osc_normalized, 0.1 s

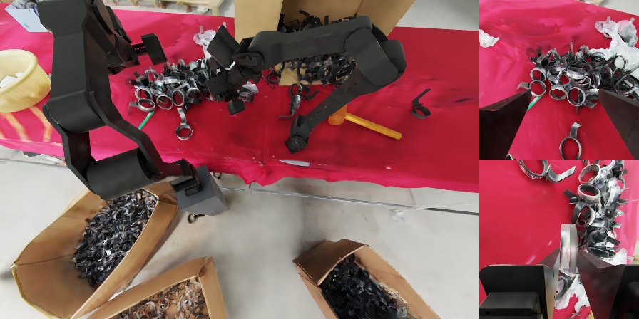R 256 0 156, 55 29 -78, 80 8 59, 16. L 354 229 270, 75 -1 -66, -1 -100 0, 86. Camera -187 109 546, 37 -16 -92, -39 -92 0

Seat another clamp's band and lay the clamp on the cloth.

[-0.068, 0.132, -0.096, -0.026, -0.133, 0.194, 1.00, 0.000, 0.000, 0.000, 0.000, 0.000, 0.000, -1.00]
